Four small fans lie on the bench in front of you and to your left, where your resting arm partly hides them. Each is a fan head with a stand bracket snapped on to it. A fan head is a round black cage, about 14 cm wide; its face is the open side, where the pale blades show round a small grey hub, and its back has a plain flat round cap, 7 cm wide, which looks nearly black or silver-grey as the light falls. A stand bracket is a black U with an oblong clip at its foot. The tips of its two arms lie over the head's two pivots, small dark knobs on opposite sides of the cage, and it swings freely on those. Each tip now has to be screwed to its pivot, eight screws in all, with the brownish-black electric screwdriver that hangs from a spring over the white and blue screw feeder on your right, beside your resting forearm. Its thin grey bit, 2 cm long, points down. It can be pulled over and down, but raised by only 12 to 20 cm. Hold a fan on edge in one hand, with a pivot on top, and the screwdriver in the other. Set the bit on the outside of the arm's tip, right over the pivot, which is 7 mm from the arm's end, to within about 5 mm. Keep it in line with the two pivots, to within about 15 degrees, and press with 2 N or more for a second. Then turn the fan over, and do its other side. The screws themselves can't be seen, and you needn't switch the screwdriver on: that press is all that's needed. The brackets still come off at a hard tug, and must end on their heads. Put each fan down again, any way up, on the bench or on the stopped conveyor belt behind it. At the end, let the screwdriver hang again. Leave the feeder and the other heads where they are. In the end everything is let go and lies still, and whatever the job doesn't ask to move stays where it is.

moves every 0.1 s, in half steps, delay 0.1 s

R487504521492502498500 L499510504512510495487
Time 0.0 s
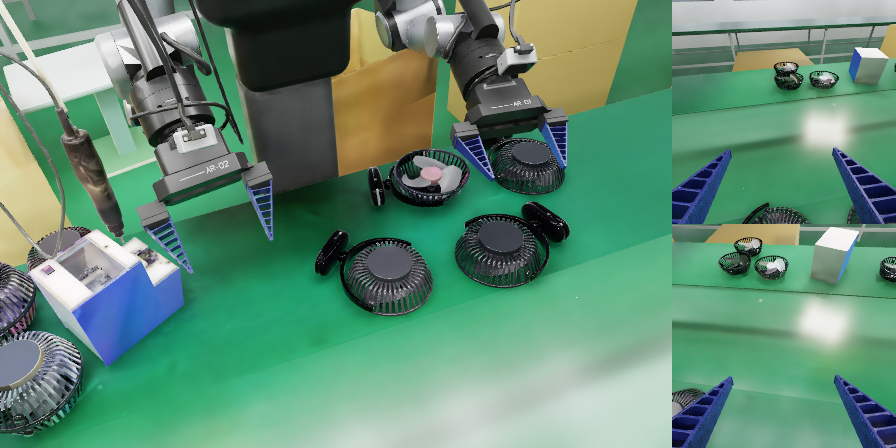C543 R461618364540555427412502453104e415617462 L560619399517524404402500482104e532615528

R475506541485504494500 L500522508524520488487
R465512554483504493500e434490618 L503520509530522484492
R463512556483504493500e419474620 L502522509529522486500e601472488
R465516563485504495500 L502520509527524485500e601464484
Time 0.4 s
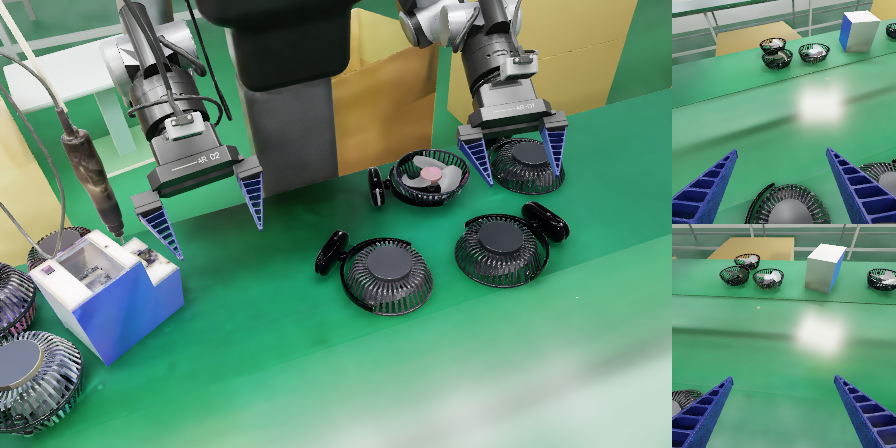C543 R456619371540545420410501456104e409615479 L559624401507539408400509496091e545613527

R467514563485504494500 L501526511529524486500
R469512564486504492500e446430620 L501524511529524486500
R466512565487506494500e448420606 L502524509529524486500
R475510572487504496500 L502526509529524486500
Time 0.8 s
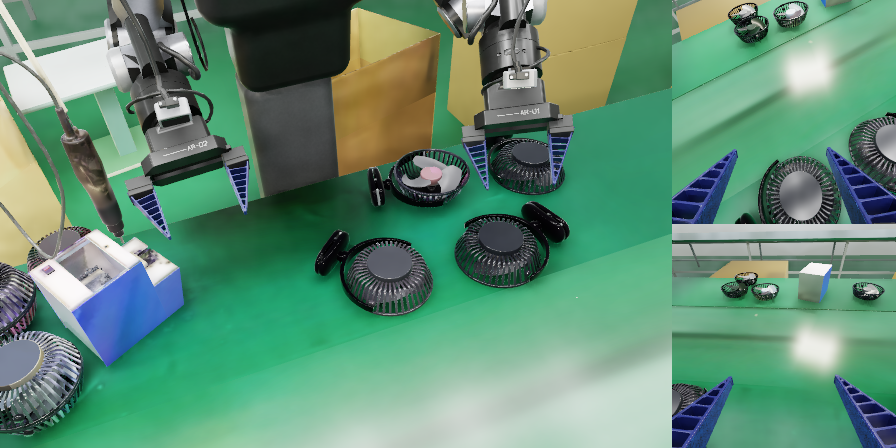C543 R449620383539532414409500459104e398604504 L559629404497558418403517516091e563605522

R477506572485504494500 L501526511529524486500
R473508571485504494500 L503526511529522486500
R471510571487504494500 L503526511529522486500
R469506568487504494500 L502526509529524486500
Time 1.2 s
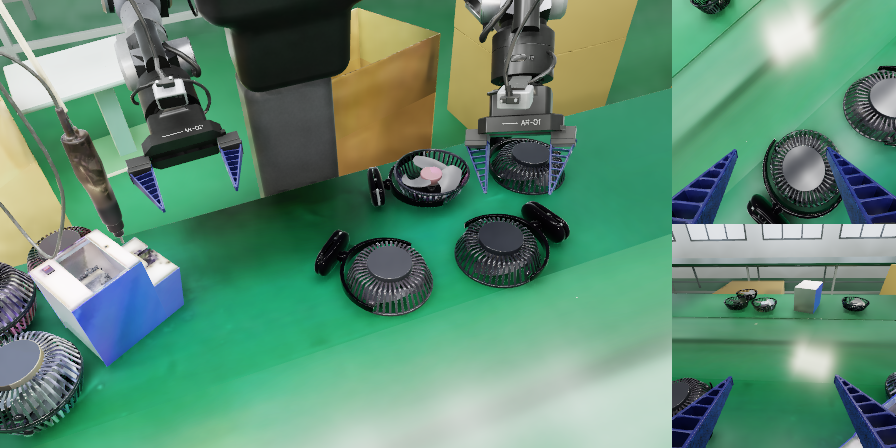C543 R444620397538519409408499461104e395587521 L559635407491574434409521536091e574598513

R468504566485504494500 L502526509529524486500
R465504563485504494500 L501526511531524486500
R463502562485504494500 L503526511531522486500
R458498556489504495500 L503526509529522486500
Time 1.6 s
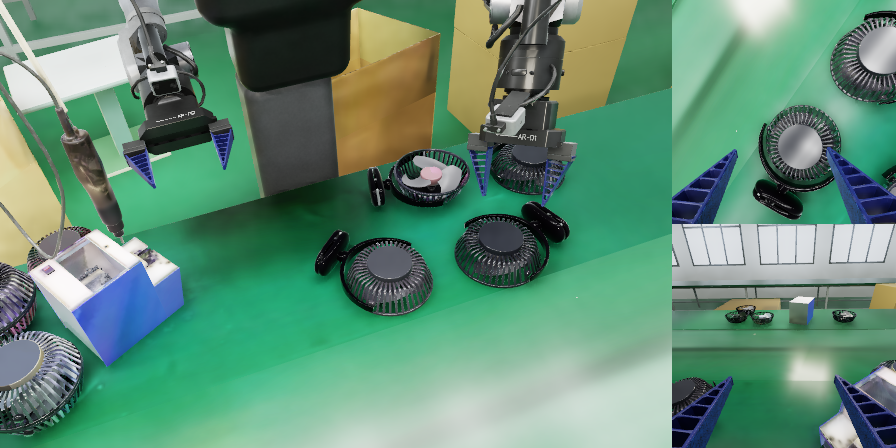C543 R437619409536505407407500464104e393574528 L559640409489588454419519556091e579593501

R455498553493504496500 L503526511529524488500
R447494545 L502526513531524488500
R443492537 L501526511531522486500
R438486526 L497526510529522486500
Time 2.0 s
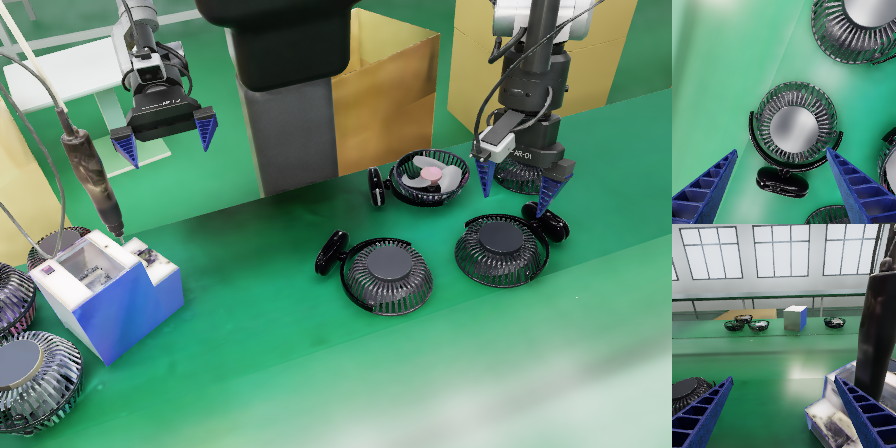C543 R428617419534499406406501466104e391565530 L560646412492597476432512572091e579588489

R434484518 L499524512529522486500e493468438
R433482507 L502526513527520487500e495466446
R435482502 L509526513524518488500
R461488499 L503518509514510494500
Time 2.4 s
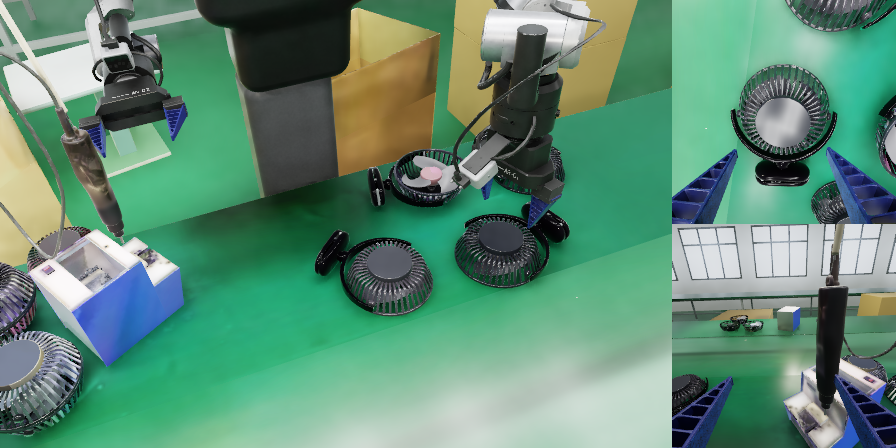C543 R415614422534499406406501466104e385557529 L560651415499600496445503583091e577584478

R468490497 L498506501
R462488493 Le512478495
R461488492 Le514474496
R476492495 L506498500
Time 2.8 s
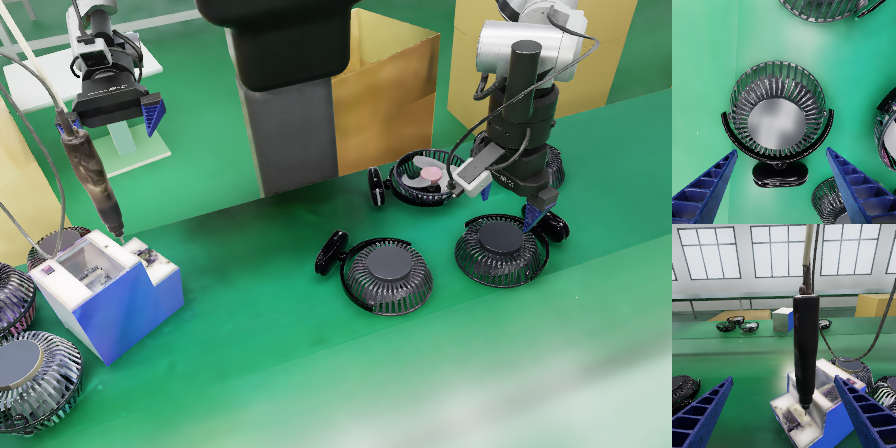C543 R407611421534500406406501466104e382554527 L560653415500600500447500585091e577582475

R481494494
R481494494
R481494494
R485494495 Le512474495
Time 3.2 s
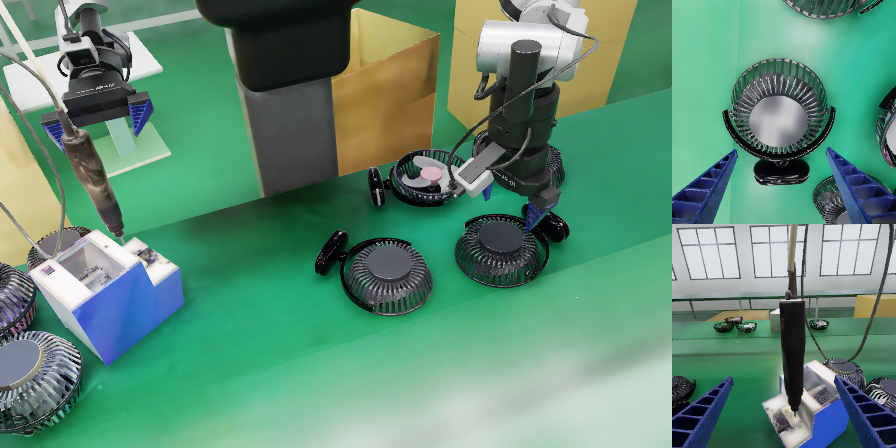C543 R403610420534500406406500466104e380552526 L560653415500600500447500585091e578580475

R487494496 Le512474495
R488496497 L504498501
R488496497
R488496497
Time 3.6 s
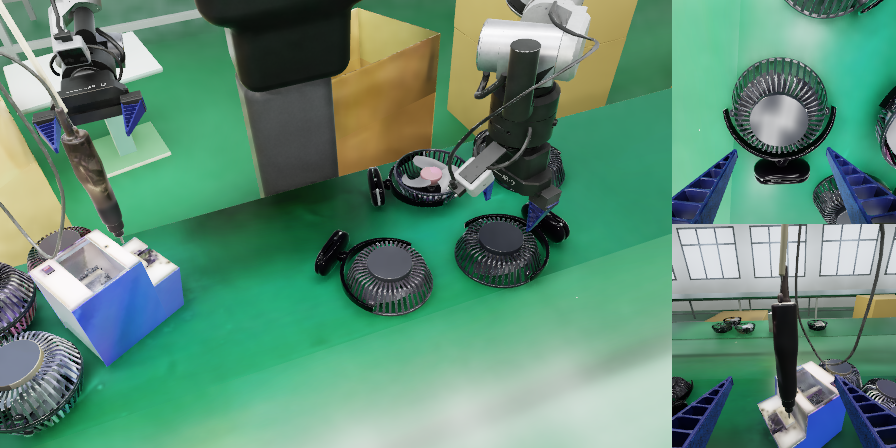C543 R401609419534500406406500466104e379551526 L560653415501600500447500585091e579578474

R490496497
R496498499
Le505486497
Le505486497
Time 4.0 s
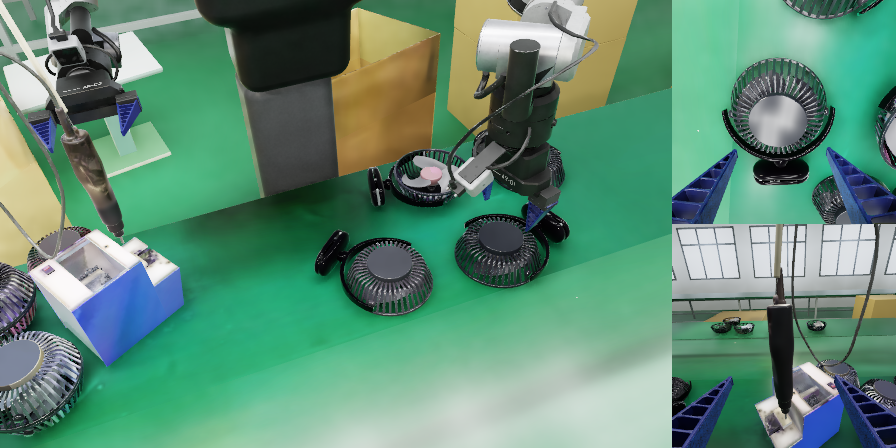C543 R399609419534500406406500466104e379551525 L560653416500600500447500585091e579577474

hold
hold
hold
R510490474505500504500 L497510495
R522482448508500507500 L494520492
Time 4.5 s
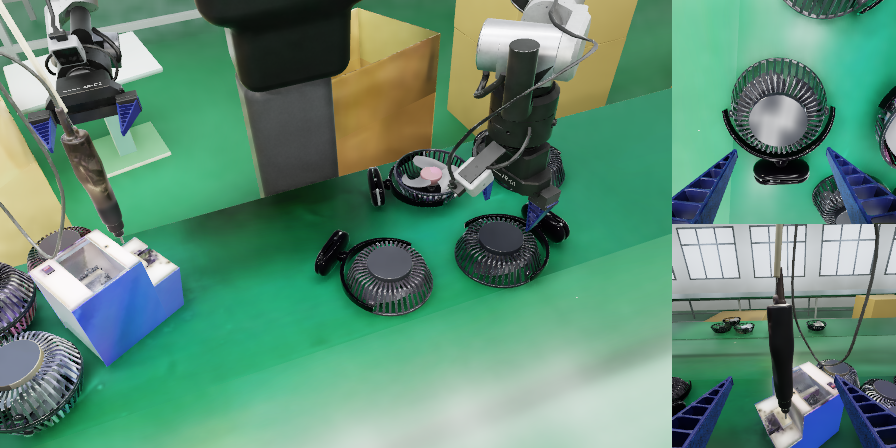C543 R400609418533501406406500467104e378551525 L560653415500600500447500585091e579576474

R529478436507498506500 L495530490
R528484440 L496530493
R524488447501498502500 L497528495
R519494458 L498524499
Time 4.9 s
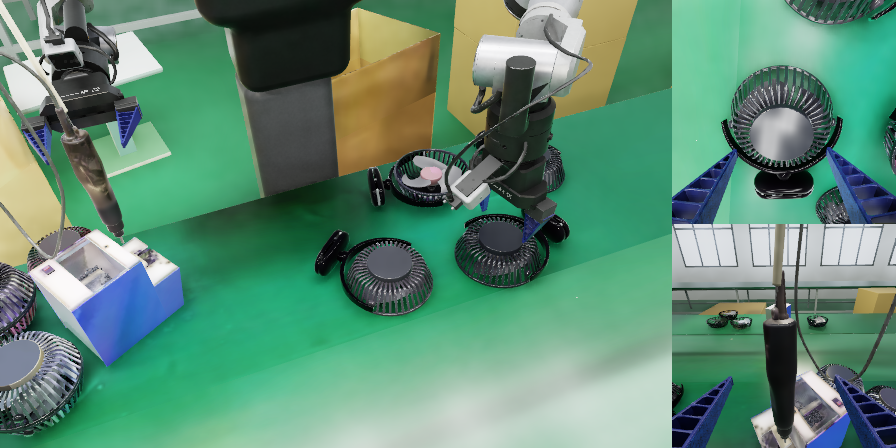C543 R404606406533507406406499466104e376553523 L559658413500600500447500585091e577578473

R515496465 L500522500
R510498472 L501518502
R509498478 L499514502
R508500481 L499512502
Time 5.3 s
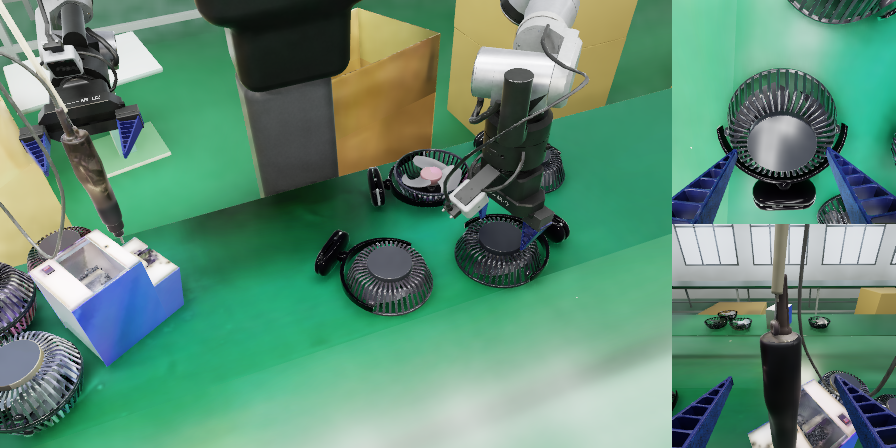C543 R407606400534507406406498466104e375559521 L559661413500600500447500585091e576580472

R504498487 L500510500
R503498488 L501510502
R503500488 L499510502
R506500487 L499510502
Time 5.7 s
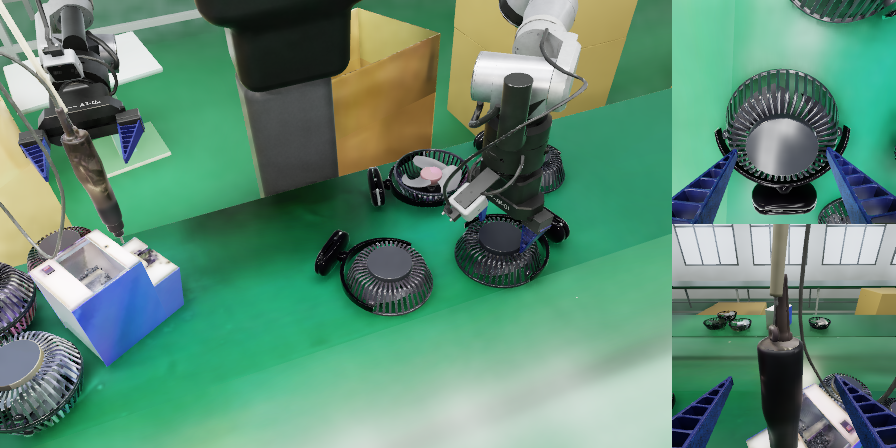C543 R408606397534507406406498466104e375561520 L559663413500600500447500585091e576580472

R503500488 L500510500
R503498488 L502510501
R502498494500500500460 L499508502500500500460
R501498498500500500460 L499504502500500500460
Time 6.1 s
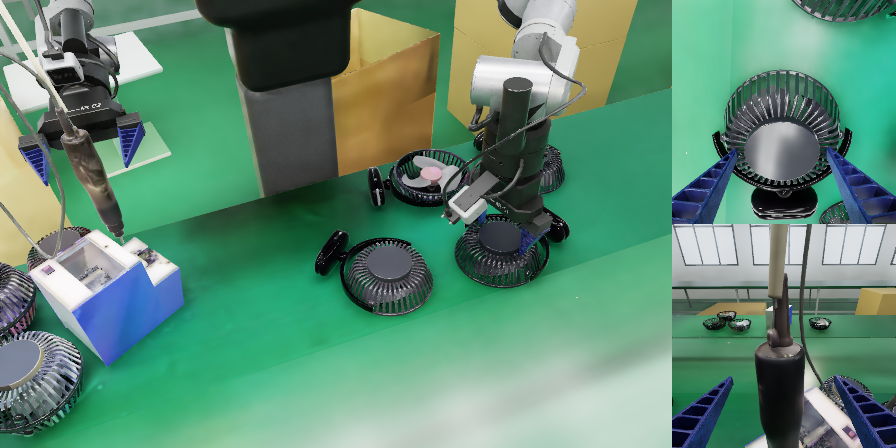C543 R408606395534507406406498466097e374564519 L559664413500600500447500585085e576581472

R500500500500500500460 L499502502500500500460
R500500500500500500460 L500502500500500500460
R500500500500500500460 L500502500502500501460
R500500500500500500460 L500502500502500501460
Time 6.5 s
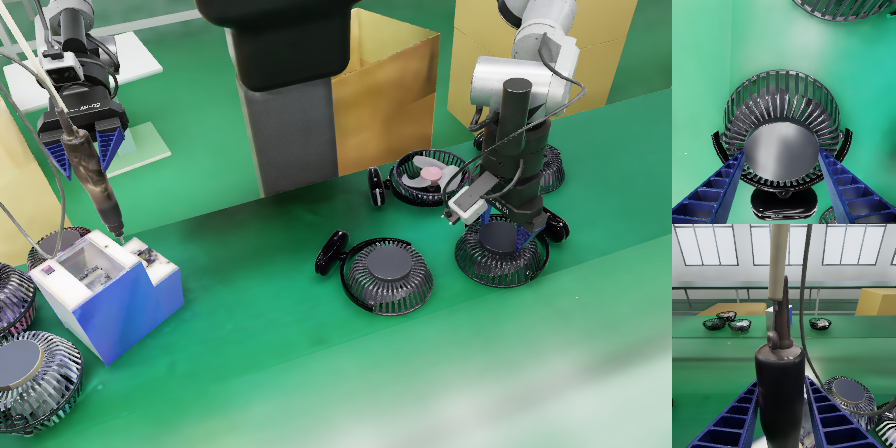C543 R408606395534507406406498466041e374564519 L559664413500600500447500585074e576581472

R500500500500500500464
R500500500500500500464
R500500500500500500464
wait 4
R506472500499498498490 L499470502
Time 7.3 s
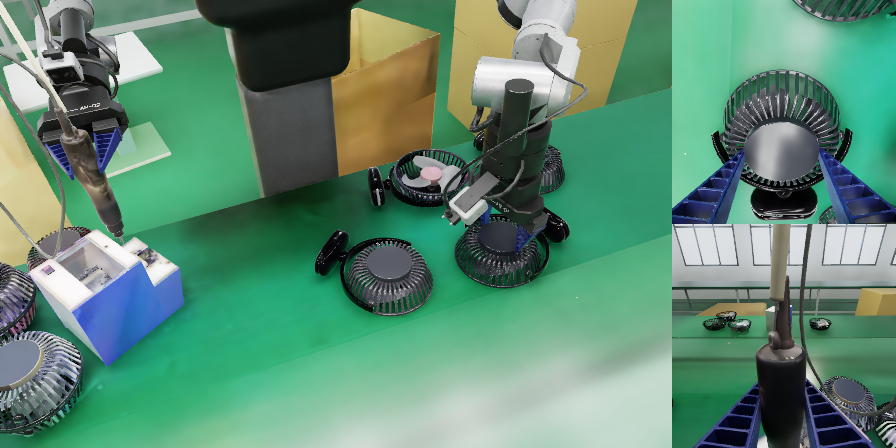C543 R408606395534507406406498466037e374563519 L559664413500600500447500585074e576580472

R513442500499494498490 L499438502
R528422498496488493490 L502406494503490509490
R540420497495482490490 L498394493508482521490
R547428497495480488490 L503390490509476526490
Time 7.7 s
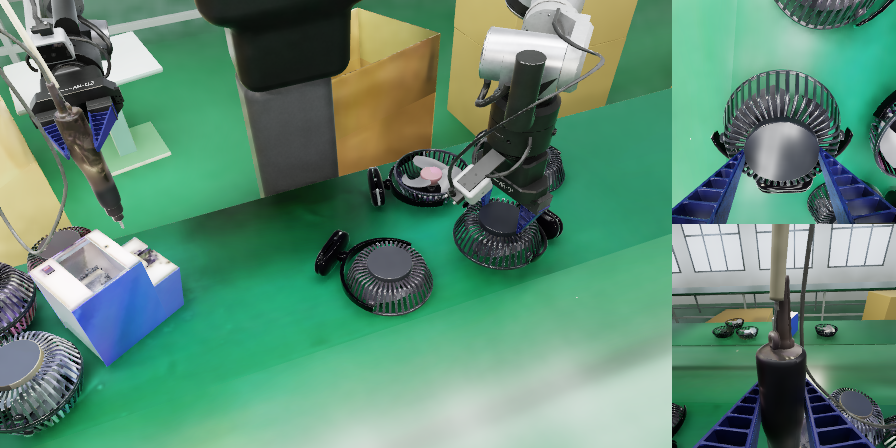C543 R412595395539505408408502461037e372557518 L558652415494600504444493582074e578576471

R545438497495480488490 L502392492511476526490
R540450497495482490490 L490406491510476524490
R536458498495484490490 L479422487508478521490e502450480
R530470498496488493490 L478442489508484517490e503452484
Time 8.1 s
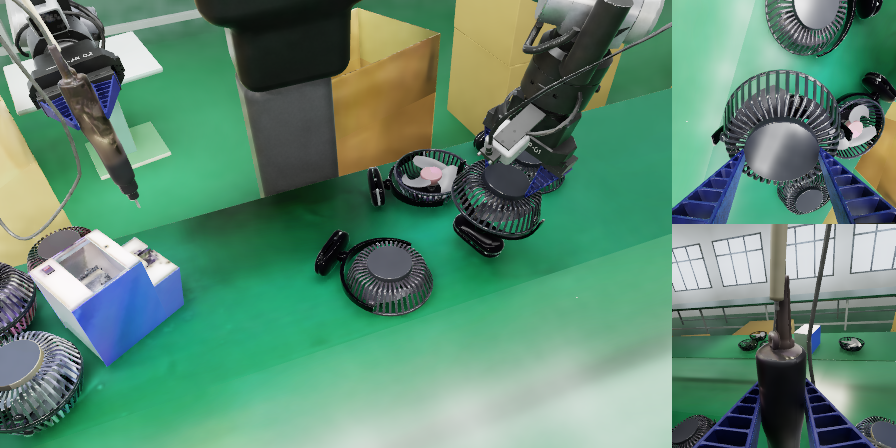C543 R420584394551499414414508449037e366550513 L556632414475596510434475571074e579568468

R534468498495486490490 L474458488509482517490
R540462497495482488490 L454464486512478524490
R545462495495480488490 L438472484512476529490
R545466495493482488490 L435480481512476529490e485494481
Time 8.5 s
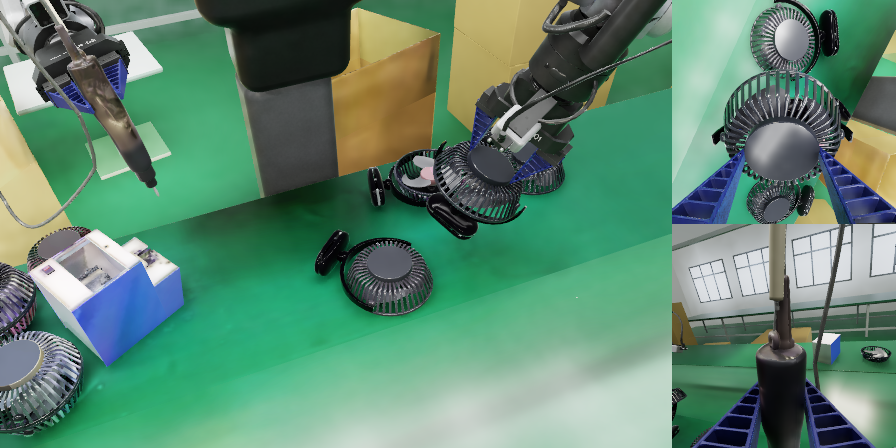C543 R427578394559493420421513440037e362550507 L548624412459590513429460558074e577563464

R548468493493482488490 L432490482512478529490e484498483
R550470494496482486490 L437496481513478525490
R550474494496480486490 L432498484515476527490
R550476494496480486490 L432496484514476529490
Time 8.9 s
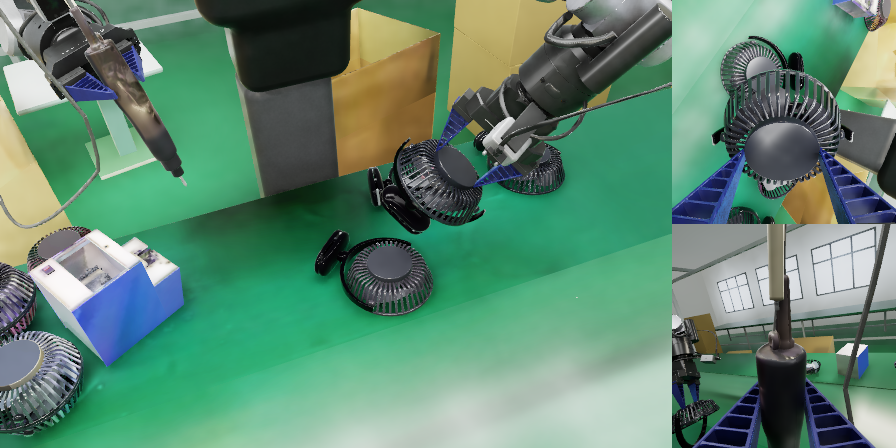C543 R436572392568485428430518430037e358553498 L534622408440579512431441541074e574565461

R550482492496482486490 L432496482512476529490
R552484493494482486490 L432496482512476529490
R555492491494480486490 L432496484512476529490
R555496491495480488490 L432496484512476529490
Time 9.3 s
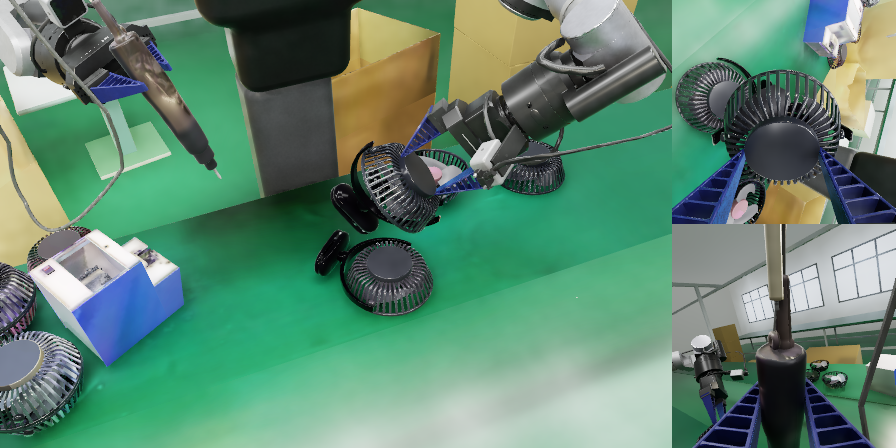C543 R447569391575476438442521421037e355560486 L520622405424564507439424523074e571572461

R555506491497486491490 L432496484512476529490e493532510
R554510493498490493490 L430496483514476529490e492534512
R534508498499494496490 L433504486515478527490
R513500500 L431506488512478529490
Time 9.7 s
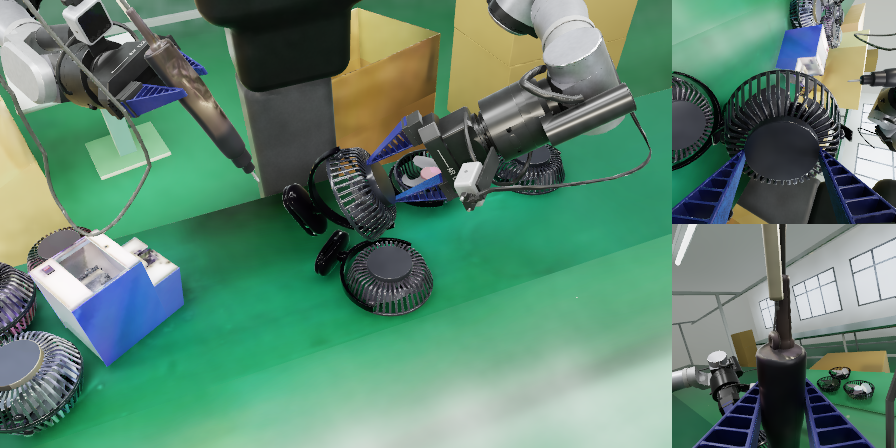C543 R457571389579470446451523416037e355569475 L506622401412547498453412505074e569579463

L434510485507486519490
L435514487503496509490
L461508491
L469512491
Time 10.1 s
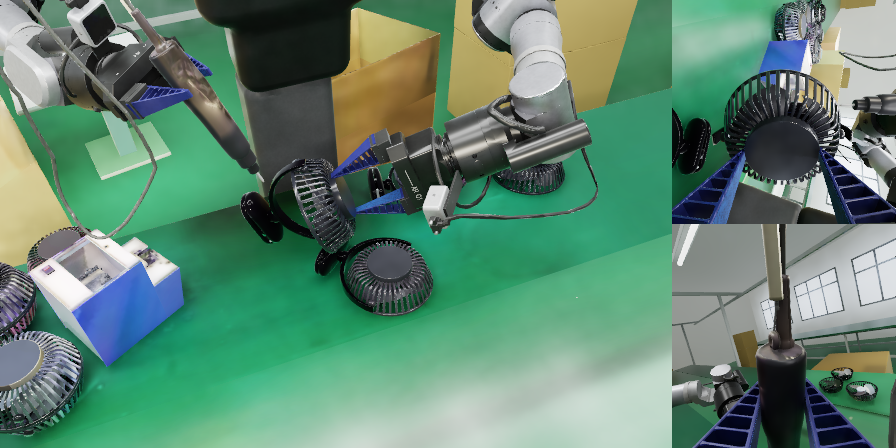C543 R458571389579470446451523416037e355570474 L493625399407537493463407497074e565586464

L468516488
L461514492
L479508494
L483508493
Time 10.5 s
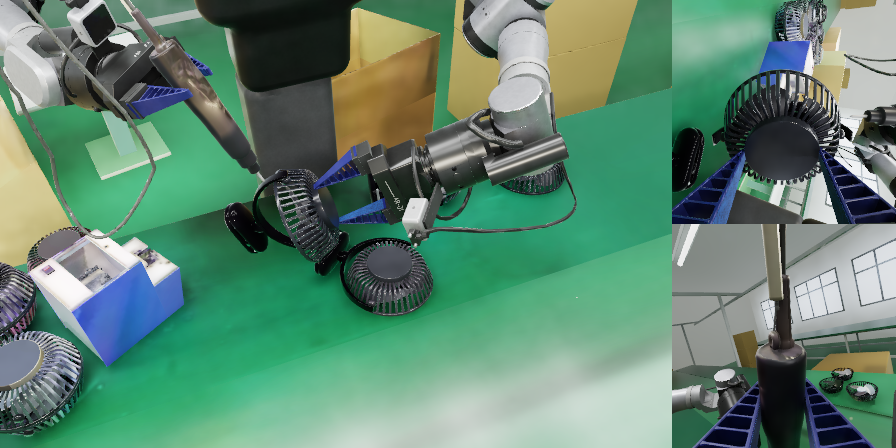C543 R458571389579470446451523416037e355570474 L487628398407537493463407497074e561587462

L483510493
L483508495
L487506494
L489504495
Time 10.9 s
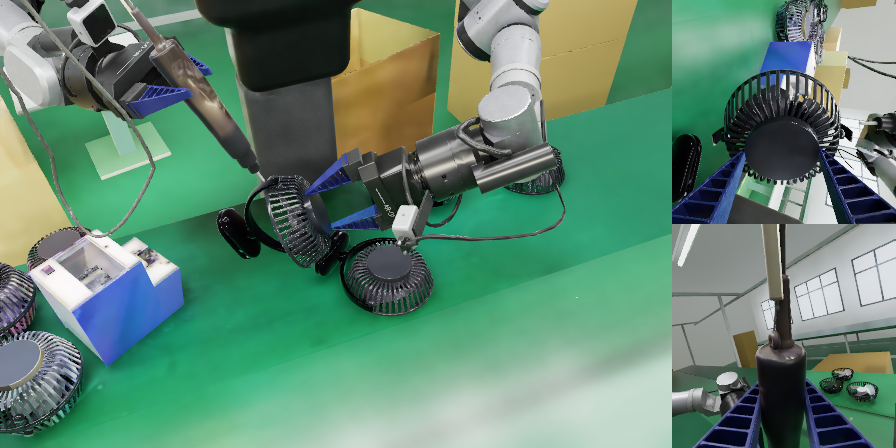C543 R458571389579470446451523416037e356570474 L484630397407537493463407497074e559588461

L488502497
L490504497
L488504497
L491502495
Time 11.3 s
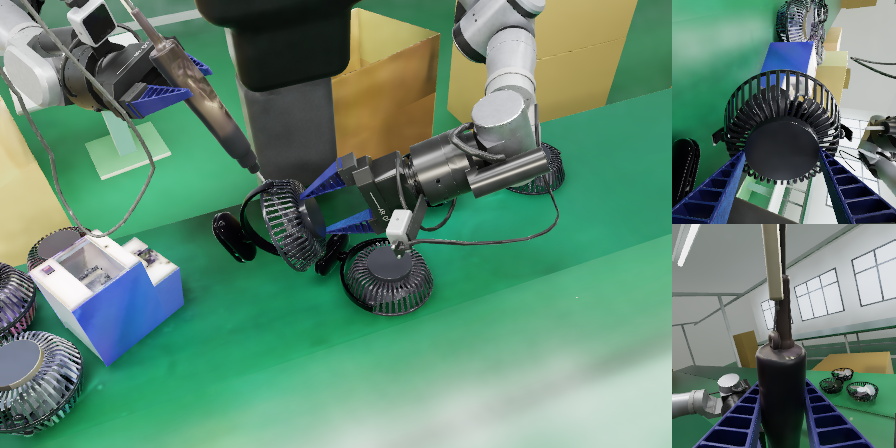C543 R458571389579470446451523416037e356570474 L482632397407537493463407497074e557589461

L495498496
L499498498
hold
hold
L499496498
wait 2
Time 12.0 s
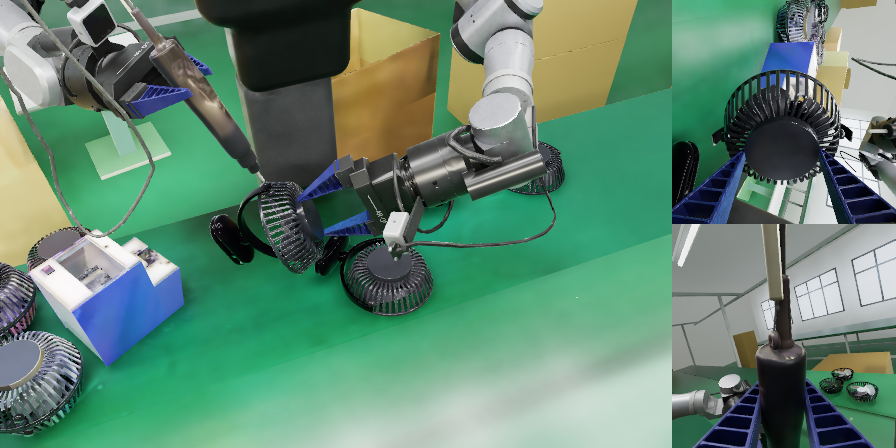C543 R458571389579470446451523416037e355570474 L482632396407537493463407497074e557589460

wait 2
R494508505
R491514510
R492518506
R498516501
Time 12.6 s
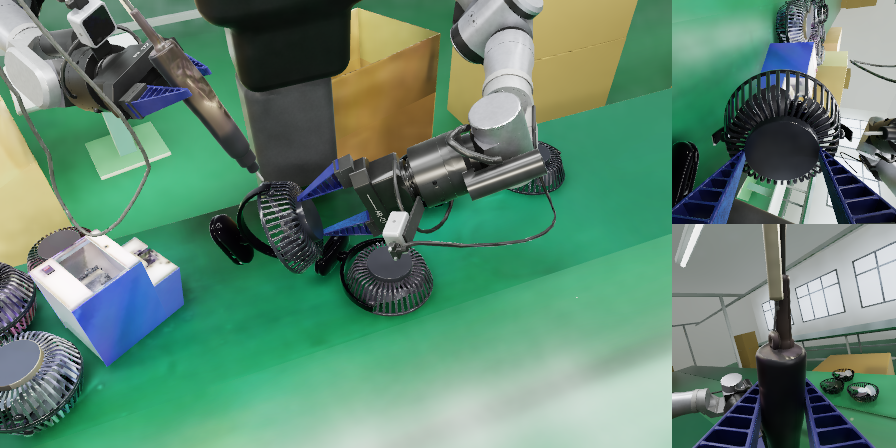C543 R457571390579469447452522415037e355570475 L482632396407537493463407497074e557589460

R501516498
R501512498
R501512498
R501512498
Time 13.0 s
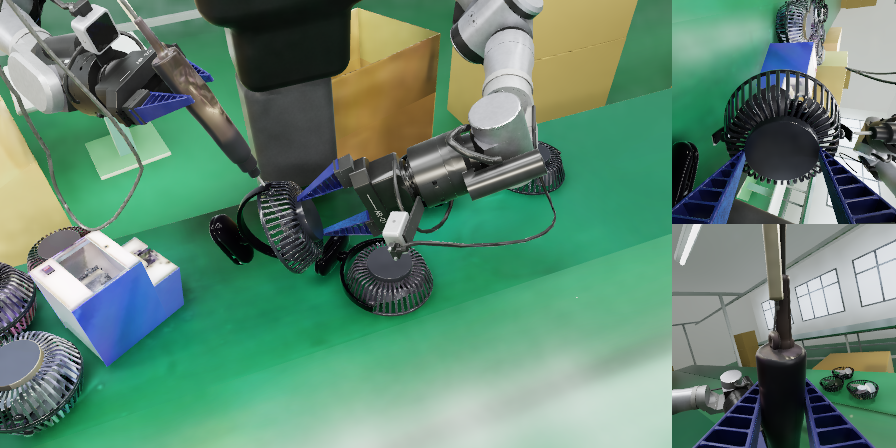C543 R457574390579469447452523415037e356571475 L482632396407537493463407497074e557589460

R499514498
R499514498
R499514498
R499512498
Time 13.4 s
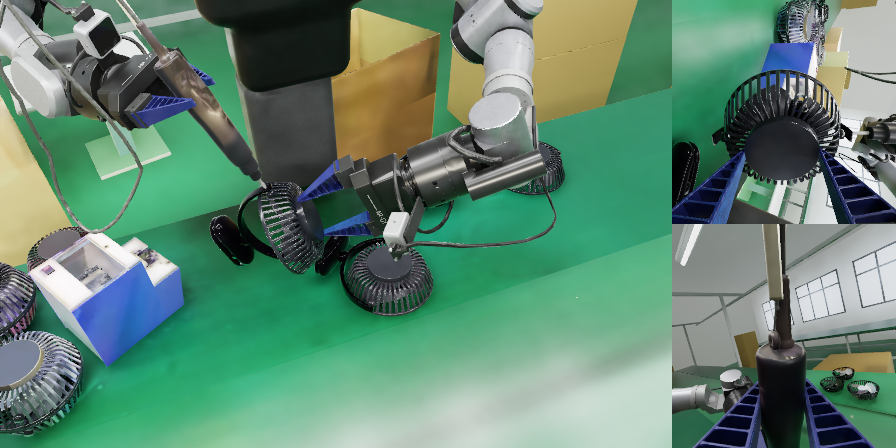C543 R457575390579468447452522415037e356572474 L482632396408537493463407497074e557589460

R499510498
R499510498
R499510498
R499510498
R499510498
R499510498
R499510498
R499510498
R499510498
R499510498
R499510498
R499510498
R499510498
R499510498
R499510498
R499510498
R496502499
R494496498
R495494496
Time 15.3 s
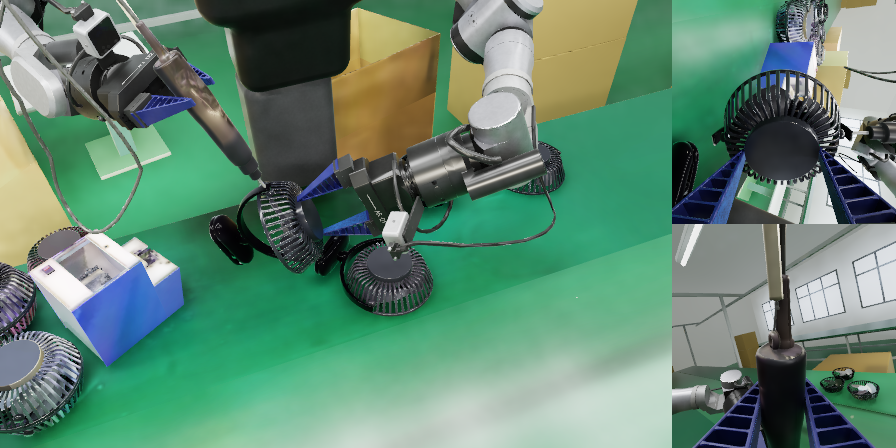C543 R457574391579468447452523415037e356571475 L481632396407537493463407497074e557589460

R495494496 L502506499
R494492498 L504506499
R496492499 L504506501
R498490499 L504506501527488500490
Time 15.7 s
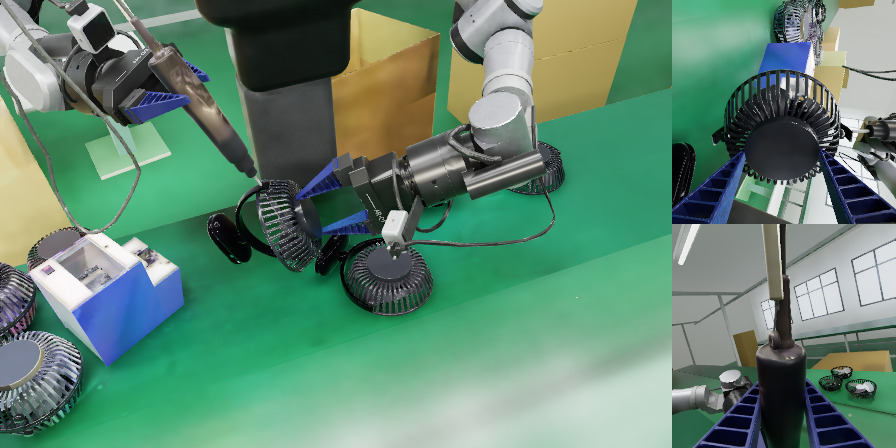C543 R456573390579470446451523416037e355569475 L481631396407536493464407497074e556589460

R500488500 L504506501554478501490
R500488500 L502506501545482503490
R500492500 L502506501562474504490
R500496500 L502504501592464506490
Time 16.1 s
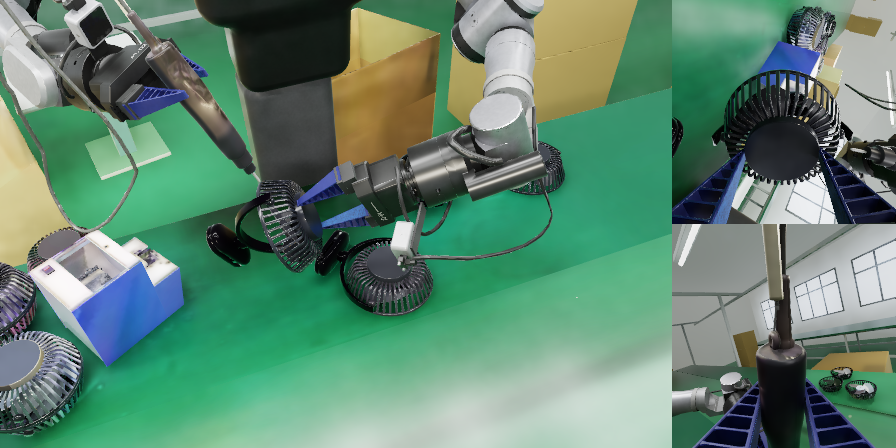C543 R456572390579470446451523416037e355569475 L481631396407537492469413462074e557588460

L503506503602460507490
L504506501603460505490
L504506501602460507490
L501506502602458507490e509508513
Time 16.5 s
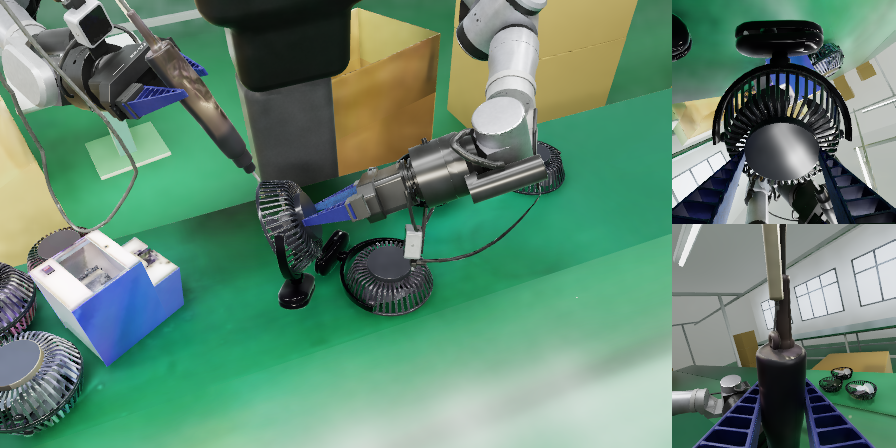C543 R456571390579470446451523416037e355568475 L481631396407537493493464407074e559588461

L503506503602458507490e512508516
L501502502604458508490
L502504501602460507490
L501506502600460507490
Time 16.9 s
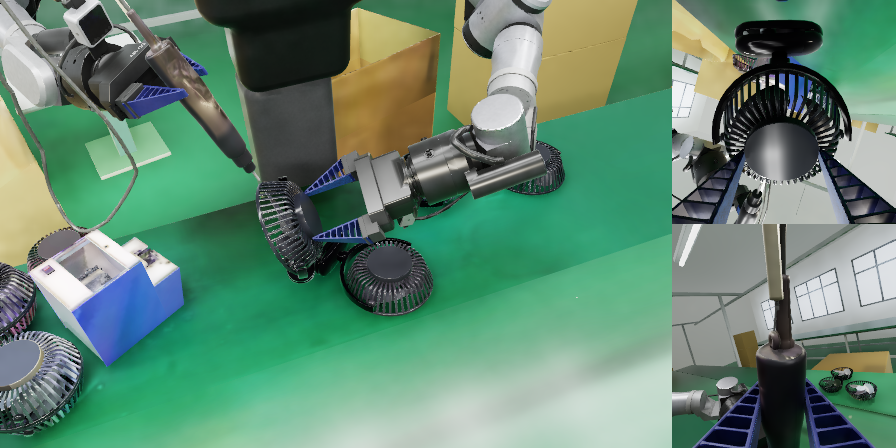C543 R456571390579470446451523416037e355568475 L481631396407537492523540411074e561588463

L503506503602460507490
L501504504602460507490
L501504502593464504490
L501504502582468504490e510492503
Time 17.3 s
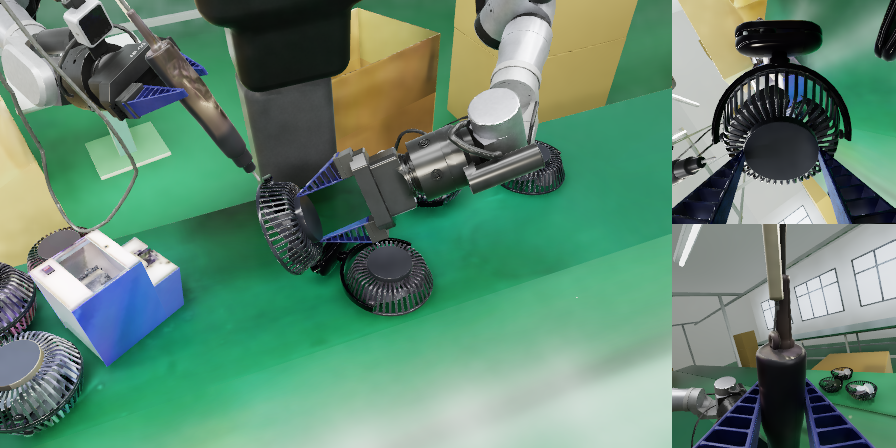C543 R456571390579470446451523416037e355568475 L481632396407537492537589473074e565585463

L501504502545482503490e503502505
L499502502510494503490
L501504502
L503506503
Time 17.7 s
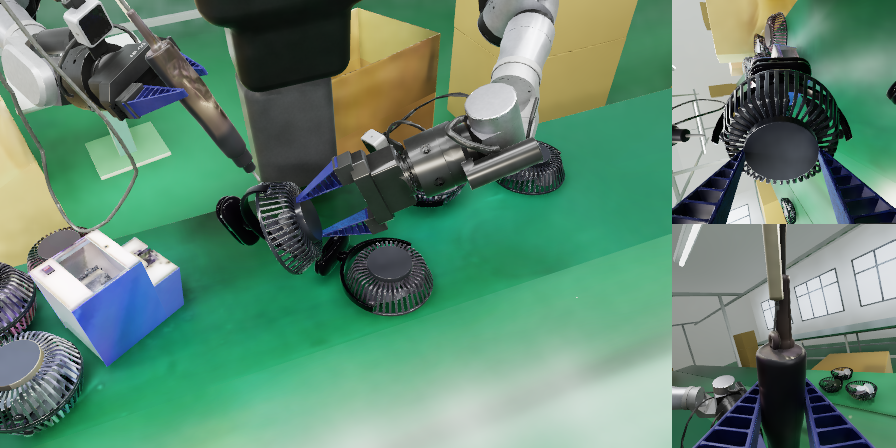C543 R456571390579470446451523416037e355568475 L481631396407537492537593502074e566584463

L504504501
L502504501
L502504501
hold
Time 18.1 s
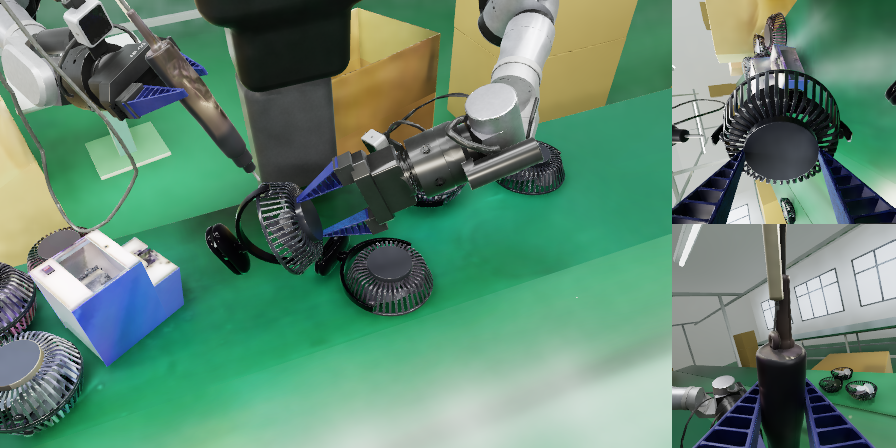C543 R456571390579470446451523416037e355569475 L481632396407537492537593503074e566584463

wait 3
R503508497
R504512495
R504516495
R502514494
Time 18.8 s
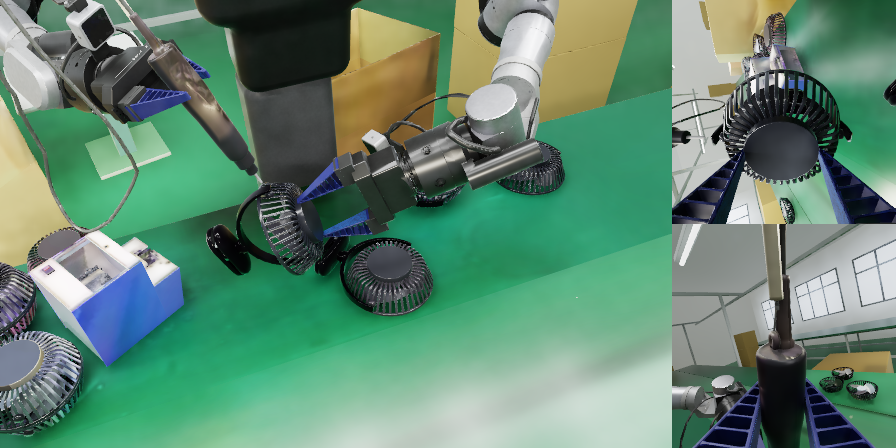C543 R457572390579470447452523415037e355570474 L482632396407537492537593503074e566584463

R501514496
R499514498
R500514500
R500512500
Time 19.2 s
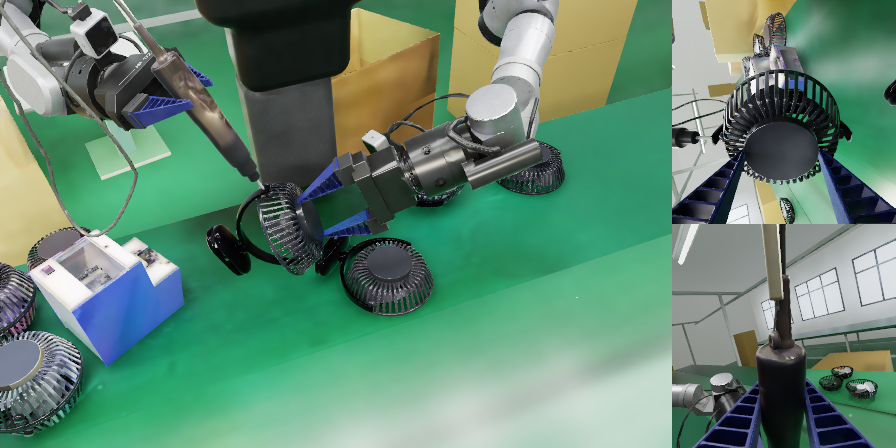C543 R457574389579470447452523415037e356571474 L482632396408537492537593503074e566584463

R500508500
R499506498
R499506498
R500506500
R500506500
R500506500
R500506500
R500506500
R498504499
R498504499
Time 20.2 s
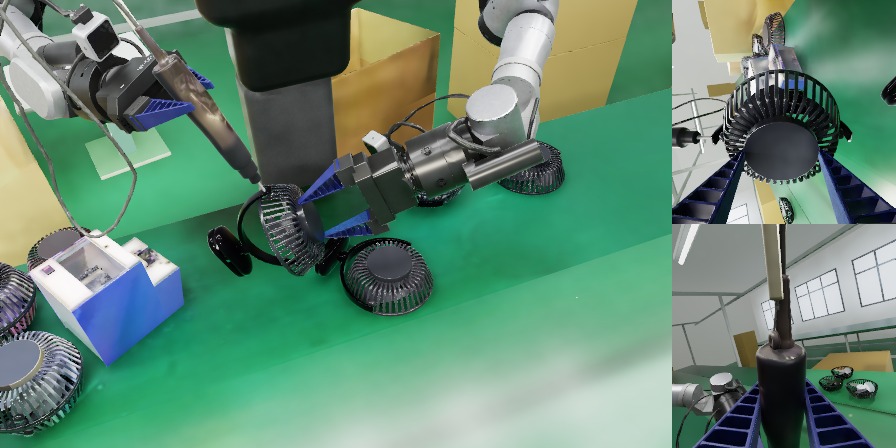C543 R457575389579469447452523415037e356571474 L482632396408537492537593503074e566584463

R500504500
R501504498
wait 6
R496490501
R491476502
R493476504 L528498504492510493490
R498480506 L560504507482520484490
R500484506 L579500507478520481490
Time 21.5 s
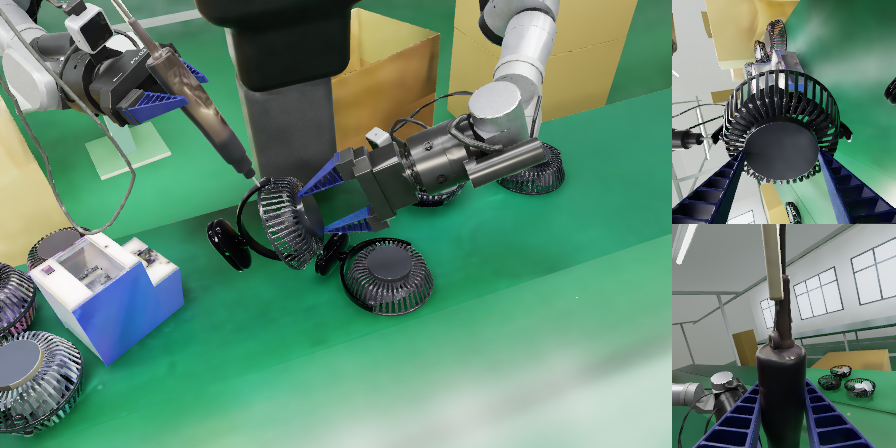C543 R456573389579471446451523416037e355569475 L484630397408538496538592496074e566582463

R501486504 L577492508480520482490
R501490502 L571482513480520482490
R501490502 L566474515478520481490
R501490502 L565474521478522481490
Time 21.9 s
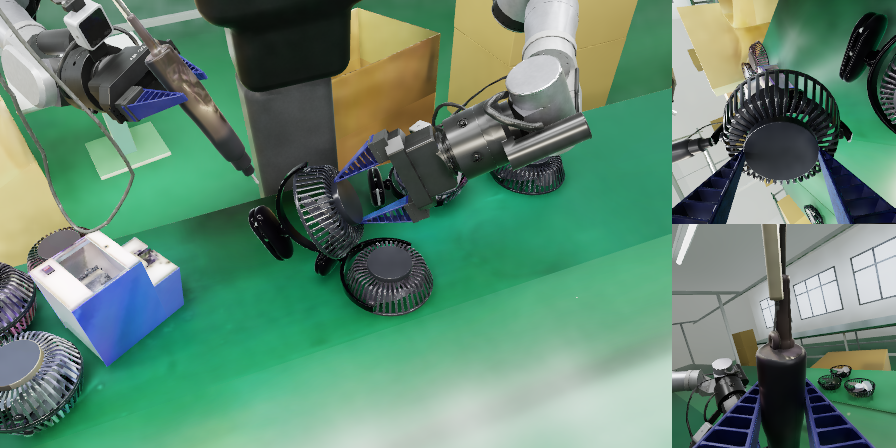C543 R456572390579471446451523416037e355568475 L497626399413548503546585475074e570575462

R501490502 L564478523478524481490
R502492501 L568486522480522482490
R502496501 L572492523480520482490
L574498526480520482490
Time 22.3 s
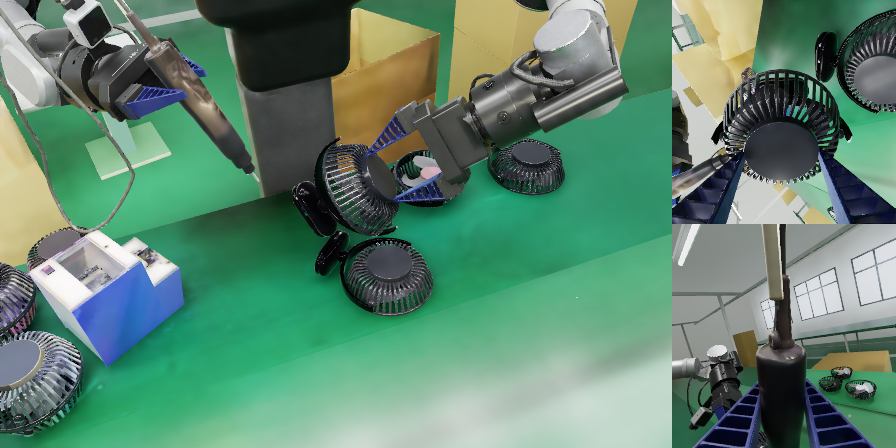C543 R456571390579470446451523416037e355568475 L510621404420559509549574454074e575568464

L574502526478522483490
L574506526478522483490e519488520
L576508527480520482490
L576508527482520482490
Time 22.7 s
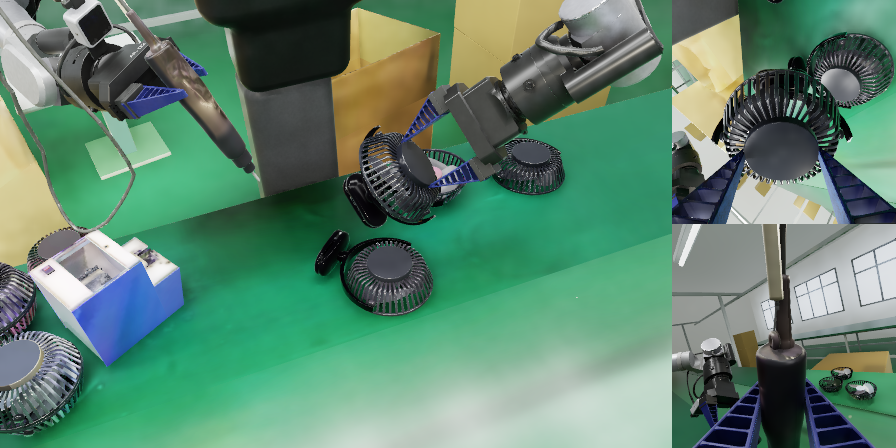C543 R456571390579470446451523416037e355568475 L523619409429569511547559435074e580563467

L576510527480522482490
L574508526480522484490
L575508528480520484490
L577514529480520482490
